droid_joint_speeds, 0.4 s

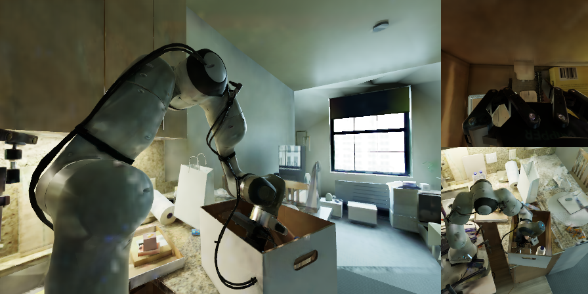R joints 1 28 -12 -128 16 128 2, 406 -60 80, -43 20 -88, 42 91 1, 62. Camera -107 -349 498, 81 59 1, 59 -81 -1

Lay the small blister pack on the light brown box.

[-0.01, 0.09, 0.05, -0.05, 0.03, 0.15, -0.02, 0.36]
